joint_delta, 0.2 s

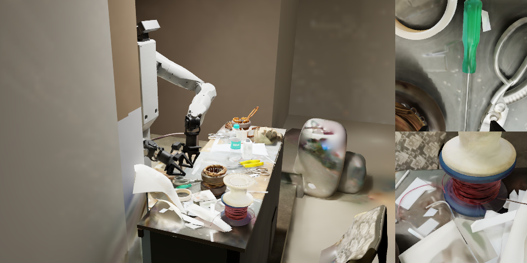R joints 31 -3 -4 125 -5 -25 0, 444 -253 184, 93 -2 -37, -2 -100 -2, 89. L joints 56 29 -90 -108 -18 39 67, 394 -85 141, 1 -20 -98, -77 62 -13, 37. Camera 1002 -1657 928, -32 88 -34, 94 34 0

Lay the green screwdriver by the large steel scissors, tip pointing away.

L492490489506493490502502
